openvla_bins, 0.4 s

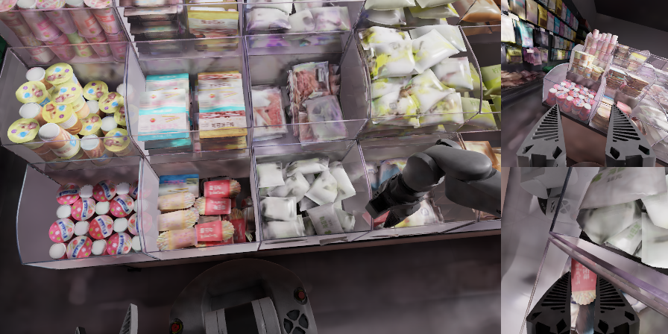R 384 140 889, 7 44 89, -47 -78 42, 60. L -304 325 631, -25 -69 68, 90 -43 -11, 119. Base. Camera 948, 3 -40 -92

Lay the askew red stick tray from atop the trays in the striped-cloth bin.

130 131 134 128 129 127 116 128 128 128 128 128 128 253 128 128 128
